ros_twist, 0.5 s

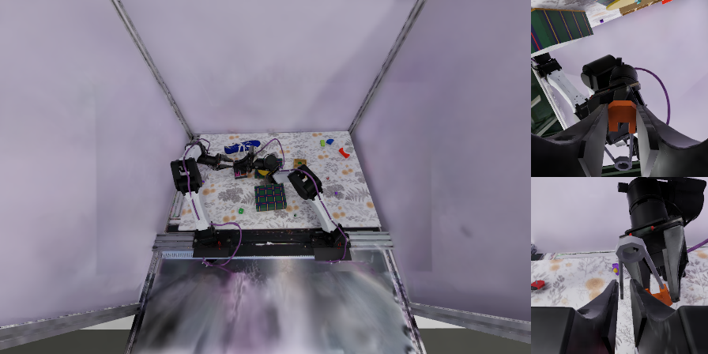R 364 189 173, 1 97 25, 100 0 -4, 12. L 400 222 133, 7 -87 -48, 94 -11 34, 24. Camera -169 10 958, 50 2 -86, 0 -100 -2

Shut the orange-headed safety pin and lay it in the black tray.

right_twist: {linear: {x: -0.001, y: -0.002, z: -0.001}, angular: {x: 0.00, y: 0.00, z: 0.00}}
right_gripper: {position: 0.012}
left_twist: {linear: {x: 0.001, y: 0.000, z: 0.000}, angular: {x: 0.00, y: -0.01, z: 0.00}}
left_gripper: {position: 0.000}
